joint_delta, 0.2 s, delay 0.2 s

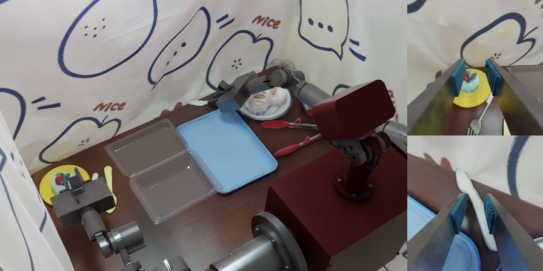R joints 160 -96 -70 -10 6 41 -39, 693 -146 23, 64 33 -70, 45 -89 0, 25. L joints -88 -90 94 -117 0 39 1, 574 401 131, 96 -7 -25, -7 -100 0, 30. Camera -305 516 1274, 54 -34 -77, -53 -85 0

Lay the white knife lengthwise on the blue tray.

R496517527505544509405505 L500500500500500500500499
